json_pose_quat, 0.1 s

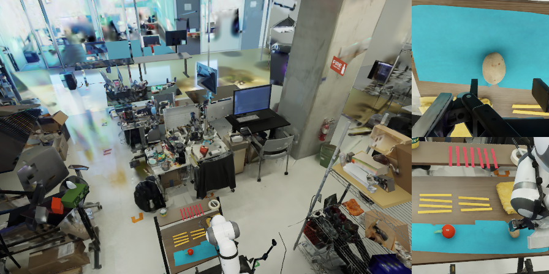R 503 -121 99, 35 4 -94, -12 99 0, 66. Camera -528 370 2040, 77 -27 -57, -33 -95 0
{"arm": {"position": [0.503, -0.121, 0.099], "rotation": [0.179, -0.057, 0.982, 0.011], "gripper": 0.066}}

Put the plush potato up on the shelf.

{"arm": {"position": [0.512, -0.124, 0.089], "rotation": [0.188, -0.060, 0.980, 0.013], "gripper": 0.067}}
